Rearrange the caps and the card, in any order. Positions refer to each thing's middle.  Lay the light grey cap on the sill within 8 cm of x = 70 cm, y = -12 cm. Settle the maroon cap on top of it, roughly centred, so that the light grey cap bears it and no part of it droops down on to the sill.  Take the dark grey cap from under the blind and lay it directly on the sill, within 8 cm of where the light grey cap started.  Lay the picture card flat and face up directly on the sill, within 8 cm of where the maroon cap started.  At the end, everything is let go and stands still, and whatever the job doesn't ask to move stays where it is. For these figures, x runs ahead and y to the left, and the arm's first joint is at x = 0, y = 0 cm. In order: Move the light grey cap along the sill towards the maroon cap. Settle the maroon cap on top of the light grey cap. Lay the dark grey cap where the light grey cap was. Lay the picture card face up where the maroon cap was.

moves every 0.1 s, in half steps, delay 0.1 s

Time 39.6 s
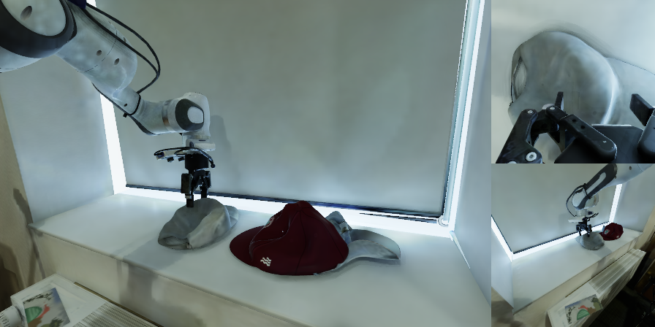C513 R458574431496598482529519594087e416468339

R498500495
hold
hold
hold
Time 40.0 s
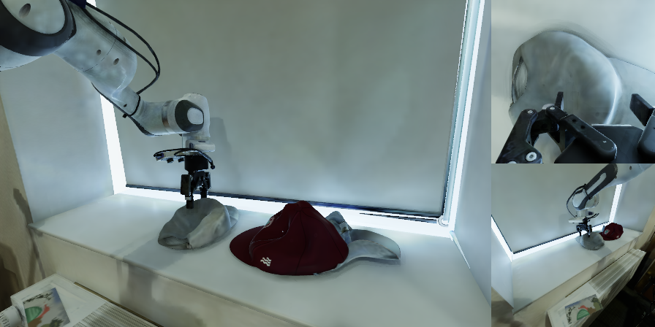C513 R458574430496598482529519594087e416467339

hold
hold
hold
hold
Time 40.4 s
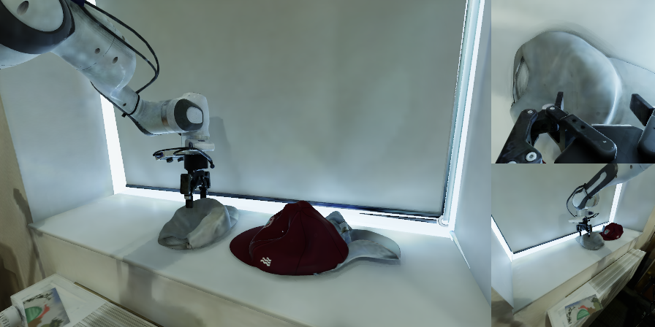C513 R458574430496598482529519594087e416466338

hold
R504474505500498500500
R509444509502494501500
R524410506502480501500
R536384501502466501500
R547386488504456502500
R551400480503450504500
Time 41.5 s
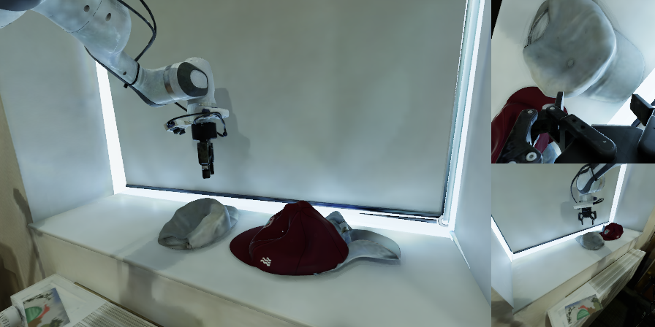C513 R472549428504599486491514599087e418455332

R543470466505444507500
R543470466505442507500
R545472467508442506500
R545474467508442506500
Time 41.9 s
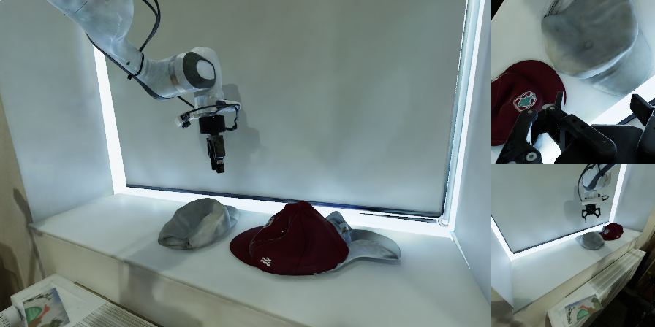C513 R480545423506599490465512593087e420450328

R543478466508442506500
R543480466505442507500
R545482467505442507500
R546484468505444507500
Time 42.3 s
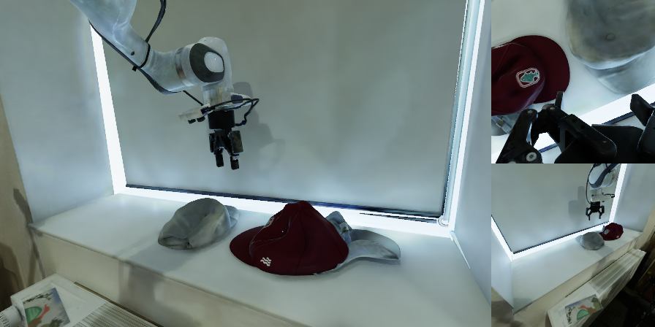C513 R487542419506600494443508582087e422446323

R547486471505444507500
R547486471507444508500
R547488471507442508500
R546488472507442508500
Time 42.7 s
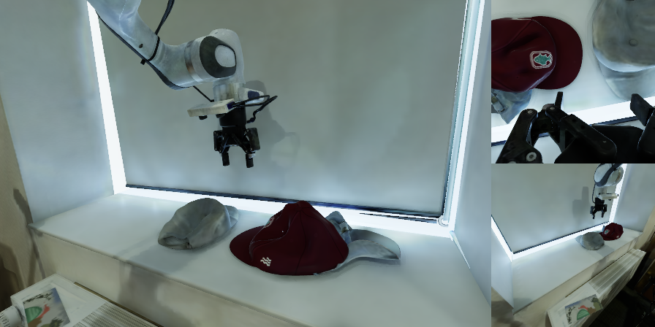C513 R496540413504600496421505561087e426444319

R546490472507444508500
R545490474506444510500
R545492474508444511500
R545492474507444513500
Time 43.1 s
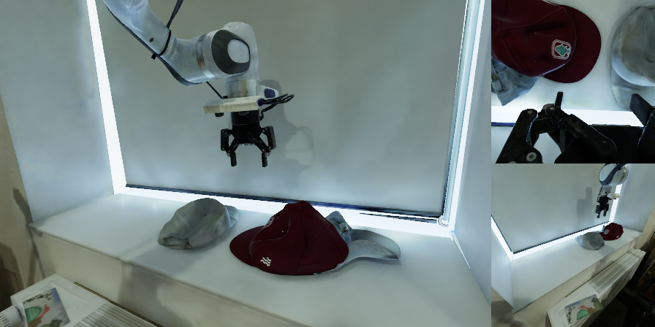C513 R503539407502600498407503536087e430444316

R546492477507444513500
R546492477504444514500
R547494479504444514500
R550496483504444514500
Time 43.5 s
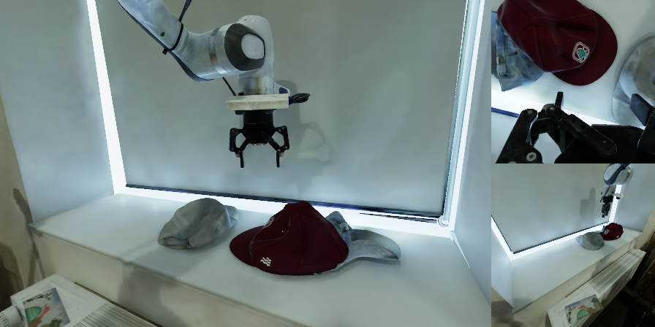C513 R510539401500600498400500509087e434444313

R553502485503444515500
R557506487503446515500
R561510487503446515500
R564512486504446514500
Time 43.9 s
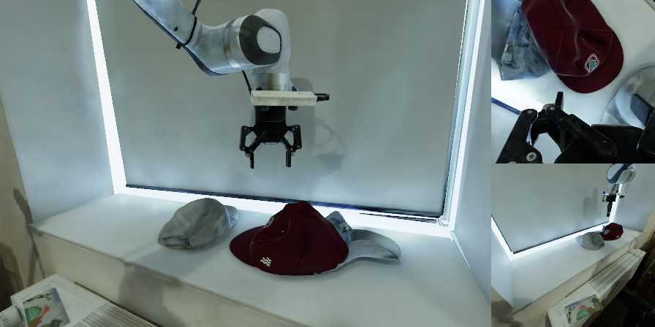C513 R516538396495600497402495482087e438447311

R564514486502448513500
R558514488502452510500
R552512491502460510500
R545514496503466508500
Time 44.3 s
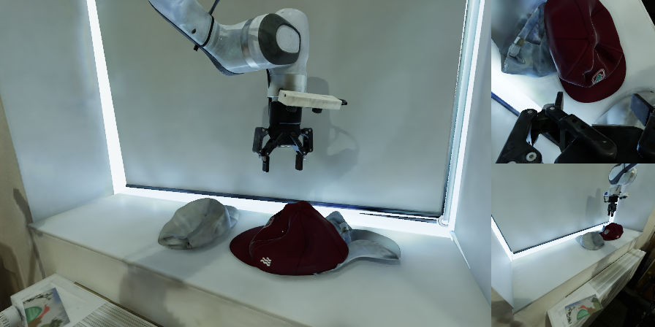C513 R522540391492600494409491459087e443452311

R539514498503472506500
R534514500502478505500
R532514499502480505500
R530512500502482505500
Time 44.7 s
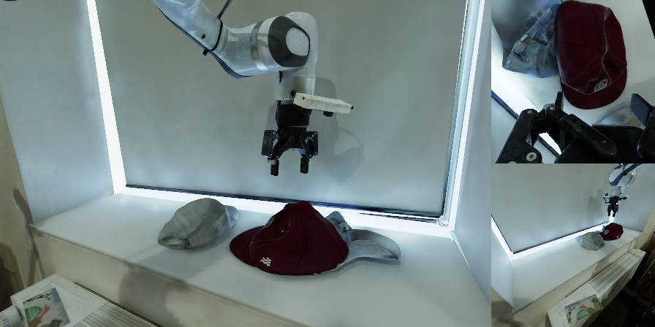C513 R525542390492599493414489450087e445456312

R530512498503482506500
R529512497503486506500
R525510500503490506500
R521506502504494505500
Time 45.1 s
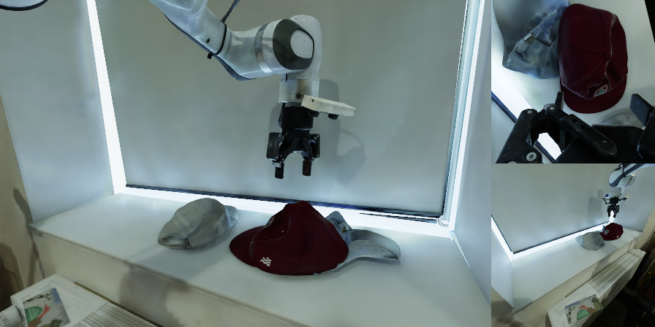C513 R527543389491599492418488443087e447458312

R518504505504496505500
R515502506503496504500
R515502506
R515502506
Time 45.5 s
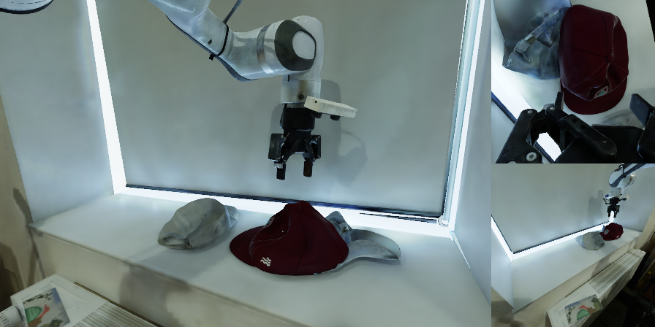C513 R527544389491599491419487442087e447459312

R517500507
R519494508
R519486508
R511480508
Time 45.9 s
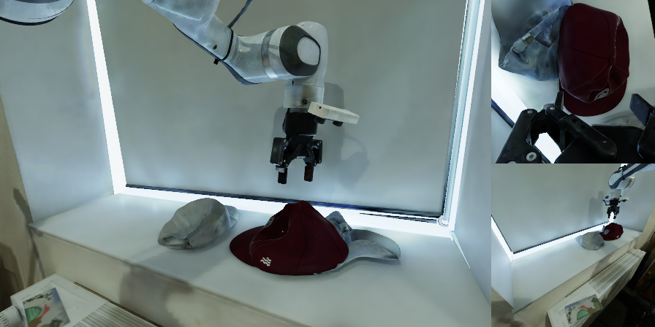C513 R529546389489599492420486441087e449462313

R505482507
R500490504
hold
R496504498
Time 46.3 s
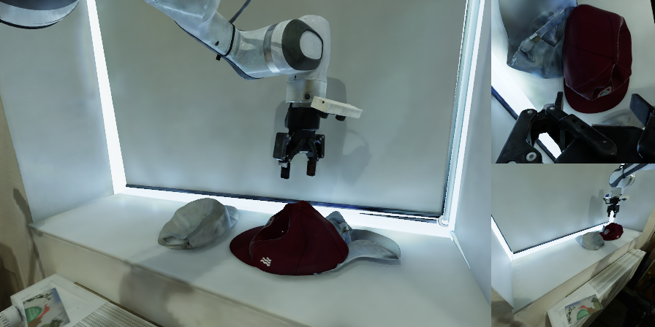C513 R530543390490599493420488441087e449463313

R496504498
R496504498
R496502498
R497502496
R497500496
R497500496
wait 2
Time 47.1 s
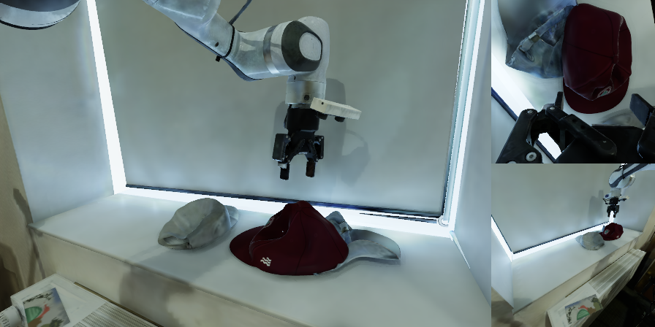C513 R529544390489599493420487441087e449463313

hold
R501496498
R501496498
R501496498
hold
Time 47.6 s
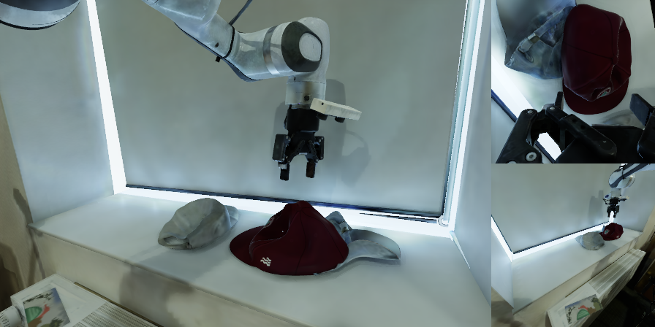C513 R529544389489599492420487441087e449463313

hold
hold
hold
hold
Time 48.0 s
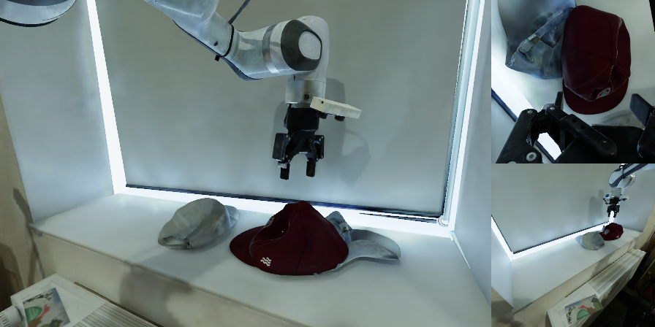C513 R529544389490599492420487441087e449462313

hold
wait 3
R498518499
R497538496502504501500
R495562493
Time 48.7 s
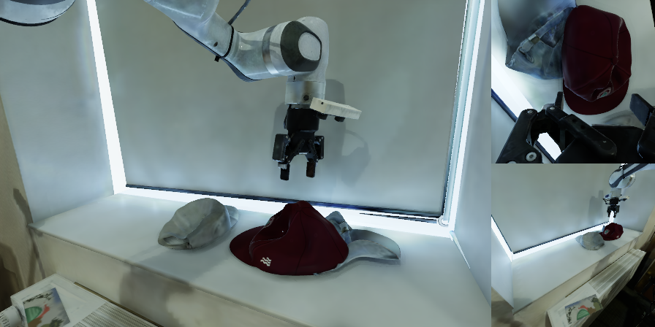C513 R530545389490599493420488441087e449462313

R493572492
R493566492501504503500
R494558495
R495548497
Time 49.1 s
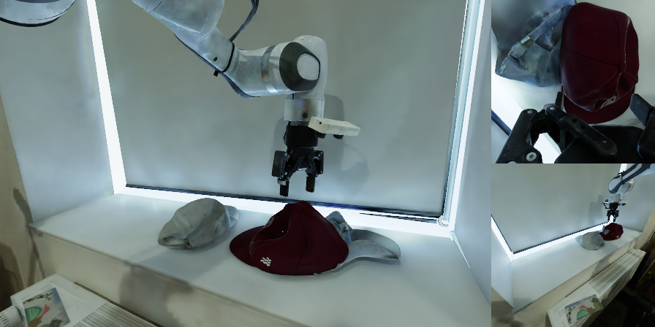C513 R529555387490599492419487442087e449462312

R497542501
R499538502
R500534504
R500532504
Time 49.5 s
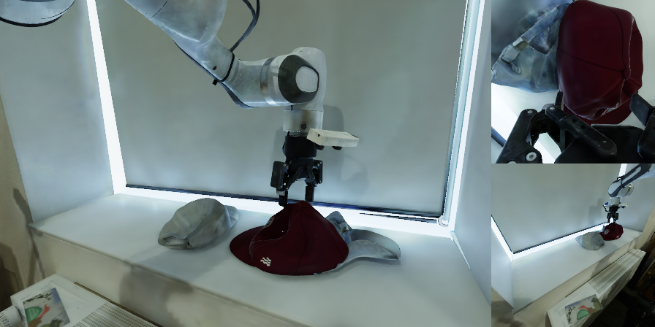C513 R528560386490599492419487443087e449462312

R502530505
R502530505504504502500
R501530507
R503524508
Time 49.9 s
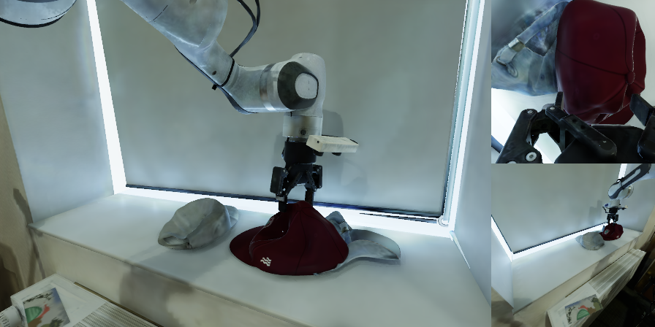C513 R528562386491599492419487443087e449462312

R503518508
R504514509
R504512509
R504512509
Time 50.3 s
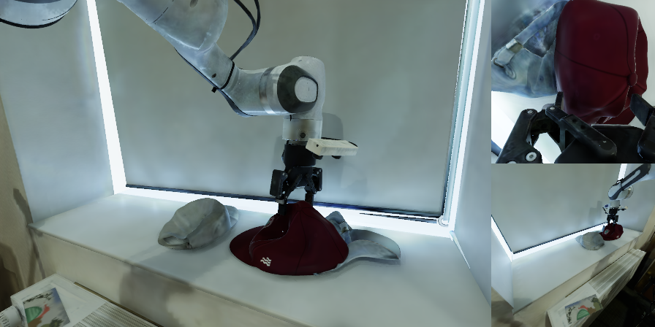C513 R527564386491599492419488443087e450463312

R504512509
R502510510
R502508510
R502502510
R503498511
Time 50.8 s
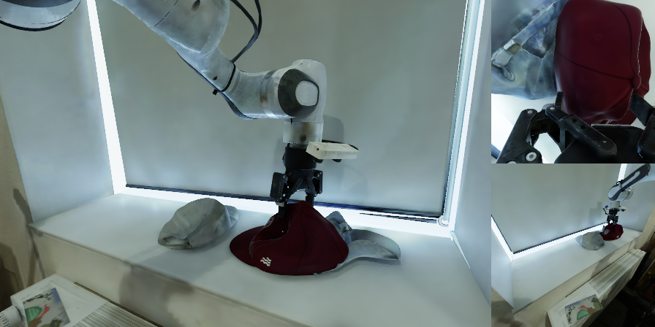C513 R527565386490599493418487444087e450464312

R503496508
R501498503
R498498499
hold
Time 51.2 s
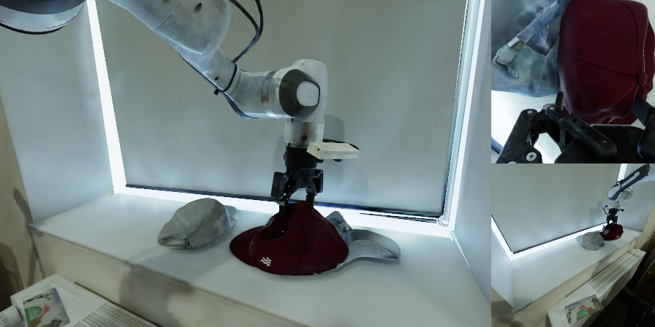C513 R528565387490599494418488444087e450464312

hold
R497500496
R497500496
hold
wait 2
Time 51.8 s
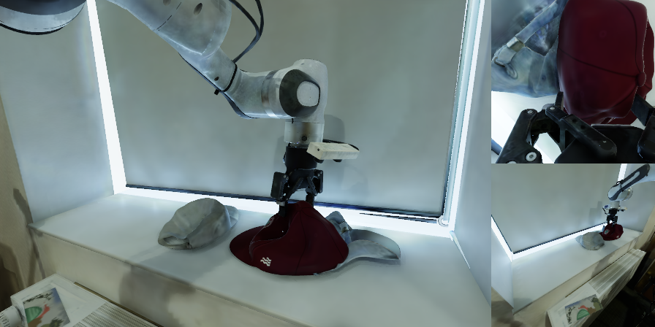C513 R528565387489599494418488444087e450464312

hold
hold
R500500500500500500460
R500500500500500500460
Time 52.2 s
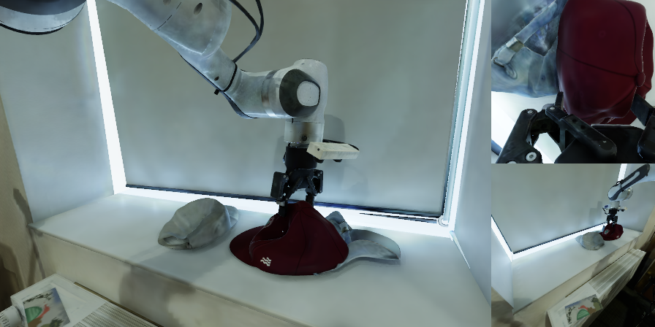C513 R528565387489599493418488444084e450464312

R500500500500500500460
R500500500500500500460
R500502500500500500460
R500502500500500500460
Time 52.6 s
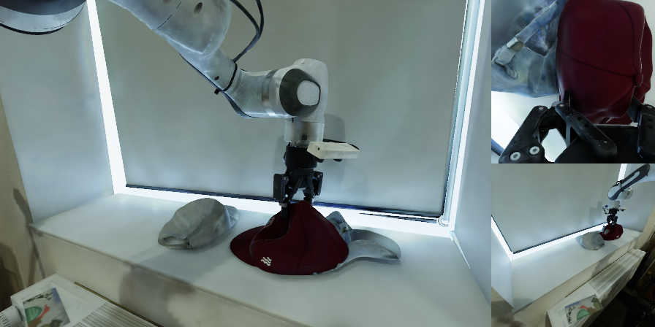C513 R528565387489599493418488444071e450464312

R500502500500500500460
R500502500500500500460
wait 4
R500492500
R500482500
R500464500
R500446500
